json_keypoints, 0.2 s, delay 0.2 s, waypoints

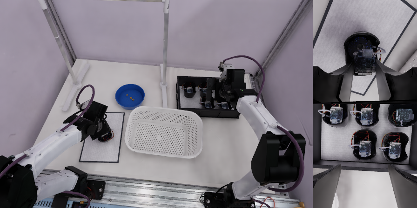R 433 -250 167, 72 9 -69, 12 -99 0, 78. L 238 261 79, 50 17 -85, 54 -82 16, 35. Camera -128 1 874, 56 3 -83, 9 -100 3
{"right": {"points": [346.5, -260.7, 249.6, 426.5, -201.5, 166.6, 438.6, -298.3, 166.7]}, "left": {"points": [178.1, 240.8, 180.4, 253.4, 238.6, 83.0, 223.5, 283.8, 74.4]}}

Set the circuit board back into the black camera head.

{"right": {"points": [346.4, -260.4, 249.7, 426.4, -202.0, 166.6, 438.5, -297.9, 167.0]}, "left": {"points": [177.4, 241.4, 178.1, 249.3, 246.4, 79.8, 225.5, 281.0, 73.4]}}
